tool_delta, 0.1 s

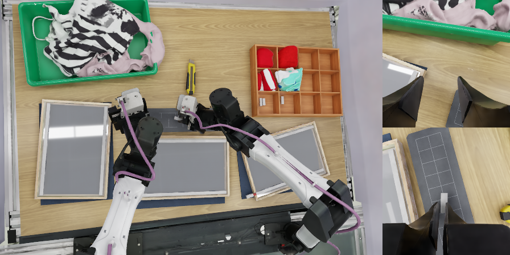R 116 814 84, -78 61 15, 21 3 98, 8. L -51 780 118, -32 45 83, 94 3 35, 47. Camera 864, 18 98 7, 98 -18 0

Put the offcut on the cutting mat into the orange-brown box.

R473542420469494521492 L515582507482504505501
